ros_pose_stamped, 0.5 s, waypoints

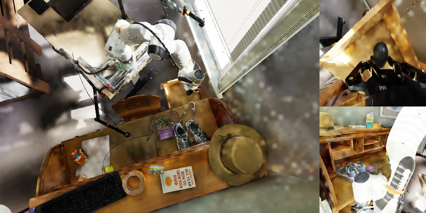R 505 214 120, 1 -4 -100, 92 38 -1, 58. Camera 615 -272 1642, -13 13 -98, 72 69 0
pose: {position: {x: 0.5052, y: 0.2138, z: 0.1201}, orientation: {x: 0.556, y: 0.831, z: -0.016, w: 0.015}}
gripper: {position: 0.0583}

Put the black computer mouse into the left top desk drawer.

pose: {position: {x: 0.5127, y: 0.2182, z: 0.0353}, orientation: {x: 0.557, y: 0.830, z: -0.015, w: 0.022}}
gripper: {position: 0.0185}
